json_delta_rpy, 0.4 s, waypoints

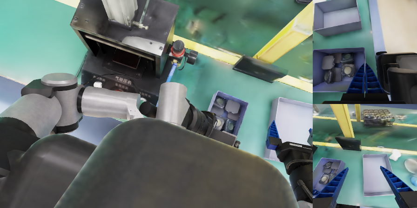R 298 -336 157, 74 11 -66, 15 -99 -1, 101. L 203 -155 65, -3 -58 -81, -100 4 0, 3. Camera 121 7 916, 14 5 -99, 35 -94 0

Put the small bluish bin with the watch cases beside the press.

{"right": {"rotation": {"roll": 0.0, "pitch": -0.1, "yaw": 0.0}, "grip": 1.00}, "left": {"position": {"x": -34.9, "y": 86.7, "z": 108.6}, "rotation": {"roll": -6.3, "pitch": 2.6, "yaw": -13.6}, "grip": 0.00}}
